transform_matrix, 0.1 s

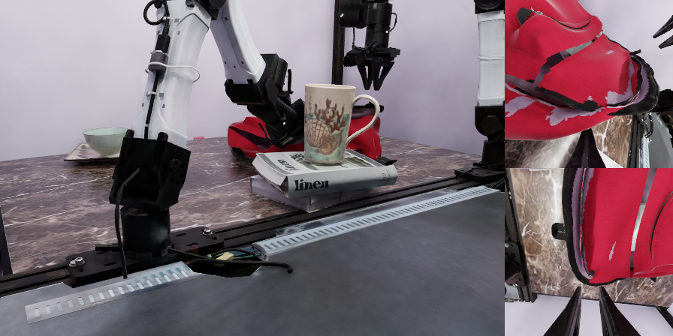R 278 -283 186, -1 7 -100, 99 17 0, 25. L 255 -65 78, 22 -83 -50, -59 -53 61, 0. Camera -552 563 269, 83 -49 -25, -51 -86 -1
right matrix: -0.171 0.985 -0.012 0.278 0.983 0.171 0.069 -0.283 0.070 0.000 -0.998 0.186; gripper: 0.025
left matrix: 0.773 -0.595 0.222 0.255 -0.164 -0.525 -0.835 -0.065 0.613 0.609 -0.503 0.078; gripper: 0.000

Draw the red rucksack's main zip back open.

right matrix: -0.133 0.991 0.014 0.282 0.989 0.134 -0.057 -0.287 -0.059 0.006 -0.998 0.165
left matrix: 0.773 -0.595 0.221 0.253 -0.163 -0.523 -0.837 -0.077 0.613 0.611 -0.501 0.082
